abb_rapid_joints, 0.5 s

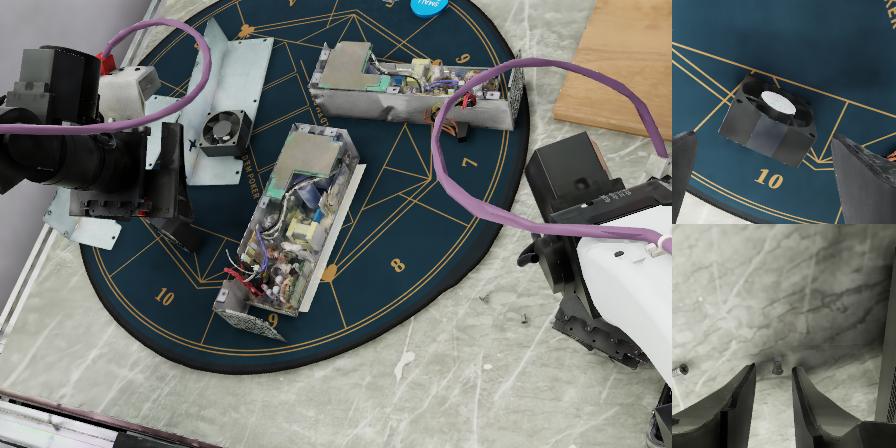R joints 24 91 49 -39 10 48, 242 -201 16, 23 -10 -97, -41 -91 -1, 21. L joints -5 91 62 -38 -5 -5, 333 291 75, 40 5 -91, 3 -100 -5, 80. Camera 5 -206 701, 42 36 -83, 19 -93 -31
T_ROB_R: MoveAbsJ [24.0,90.5,48.5,-38.6,10.3,47.8], vmax, fine, tool0;
T_ROB_R: g_MoveTo 20.6;
T_ROB_L: MoveAbsJ [-4.6,91.0,62.4,-38.1,-5.5,-4.7], vmax, fine, tool0;
T_ROB_L: g_MoveTo 79.9;

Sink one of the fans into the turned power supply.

T_ROB_R: g_MoveTo 19.7;
T_ROB_L: MoveAbsJ [-1.7,94.2,61.9,-35.2,8.0,19.9], vmax, fine, tool0;
T_ROB_L: g_MoveTo 73.8;
